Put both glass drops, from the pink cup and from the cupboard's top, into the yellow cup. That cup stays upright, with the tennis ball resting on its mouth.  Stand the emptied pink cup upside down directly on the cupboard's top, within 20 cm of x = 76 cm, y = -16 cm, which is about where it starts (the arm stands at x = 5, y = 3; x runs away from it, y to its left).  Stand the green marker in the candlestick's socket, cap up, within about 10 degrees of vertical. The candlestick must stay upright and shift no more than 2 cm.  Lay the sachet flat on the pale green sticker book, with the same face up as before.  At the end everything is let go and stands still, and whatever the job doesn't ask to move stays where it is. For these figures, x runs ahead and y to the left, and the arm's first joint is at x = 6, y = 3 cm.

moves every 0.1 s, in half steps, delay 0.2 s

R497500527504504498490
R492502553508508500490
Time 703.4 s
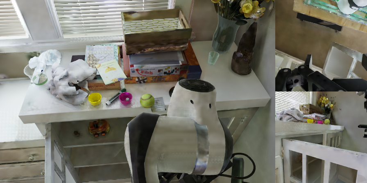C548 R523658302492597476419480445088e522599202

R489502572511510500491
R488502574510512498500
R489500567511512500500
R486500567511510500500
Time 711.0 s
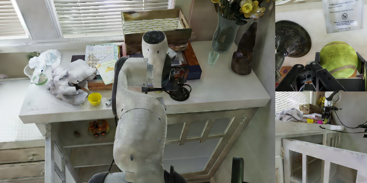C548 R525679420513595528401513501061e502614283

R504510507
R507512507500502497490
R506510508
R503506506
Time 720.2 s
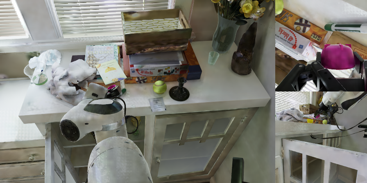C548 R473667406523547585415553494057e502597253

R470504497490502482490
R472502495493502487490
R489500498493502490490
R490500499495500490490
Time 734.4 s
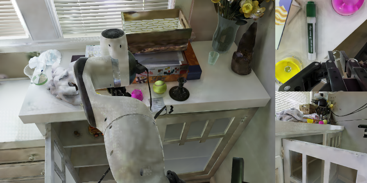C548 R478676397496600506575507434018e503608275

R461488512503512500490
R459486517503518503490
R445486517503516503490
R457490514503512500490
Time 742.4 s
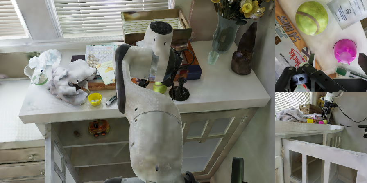C548 R510669415489596525458518411079e510610279

R529498510500518506500
R541500509502518504500
R531502508502514504500
R519500507500512503500
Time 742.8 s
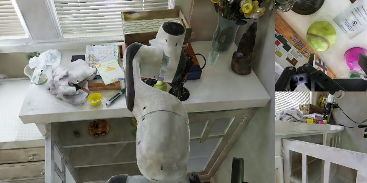C548 R520669417489596527445517418079e512611279

R517500505500510503500
R519500504500508503500
R516500504500506503500
R513500504500506503500
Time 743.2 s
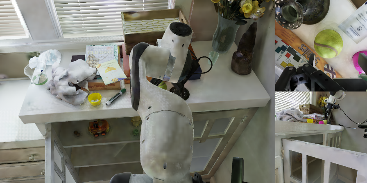C548 R524669418490595528438516423079e513612280

R511500505500508503500
R513502504499508501500
R509500503
hold
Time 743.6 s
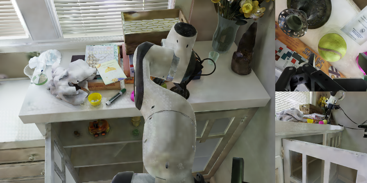C548 R527669418489595529434515427079e514612281

hold
hold
R497522506
R493538510
R493542513
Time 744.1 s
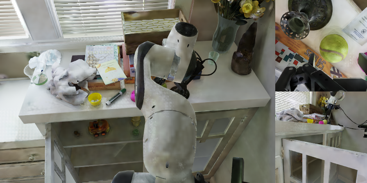C548 R528670418490595529433515427079e514613281

R495532511
R497520506
R497522506
R499520507
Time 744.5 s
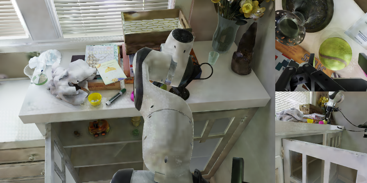C548 R527677420490595529433515427079e514615283

R499516507
R497512506
R497514506
R497514506
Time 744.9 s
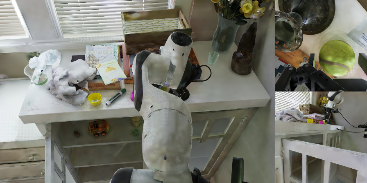C548 R526680421490595529433515427079e514615284

R499510504
R499504501
hold
hold
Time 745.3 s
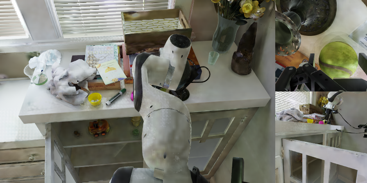C548 R526683422490595529433515427079e513616285

hold
R500500500501500501460
R499500499500500500460
R499500499500500500460
R500498500500500500460
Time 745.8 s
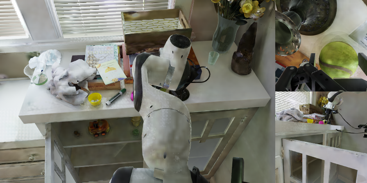C548 R526683422490595529433515427071e513616285

R500498500500500500460
R501498499500500500460
R497474500499496499460
R494448497499492499490
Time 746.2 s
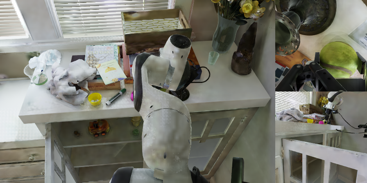C548 R526683422490595529433515427062e513616285

R467444491499490499490
R444464486496488499490
R439484486497490497490
R440486488499492499490
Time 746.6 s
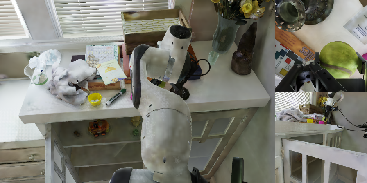C548 R522674421489596527437514423062e513615284

R442486483499492499490
R431492479497490497490
R430492481497490497490
R434492482499492499490
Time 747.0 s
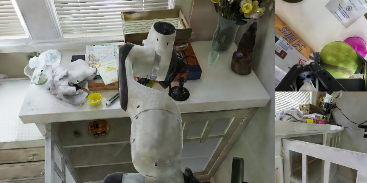C548 R508671418488596525443514419062e509613281

R437490482499492499490
R434492482499490499490
R432492482497490500490
R434490482499492499490
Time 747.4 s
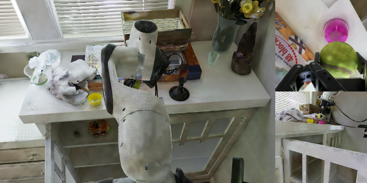C548 R494669414487597523450513415062e505611279

R434490482497492497490
R432490482497492497490
R434490482499492499490
R436490486499492499490
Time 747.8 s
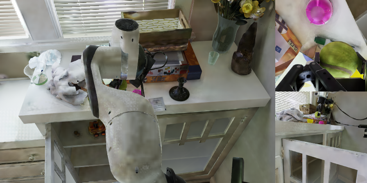C548 R480667410487597520456512411062e502610277

R439490483499492499490
R446492487499492499490
R460494493499494499490
R470496494
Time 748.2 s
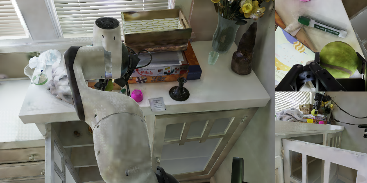C548 R466665406486597518462512408062e499609277

R473496497499498499490
R476496496499496499490
R483498498
R486498500
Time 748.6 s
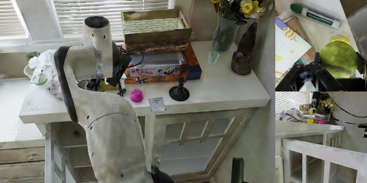C548 R460664405486598517465511407062e497610277

R487498499500498500490
R483498498
R486498498
R489498500
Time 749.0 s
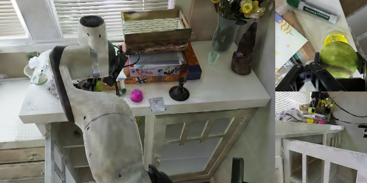C548 R456664404486598516466511406062e496610277

R494500500
R499500501
hold
hold
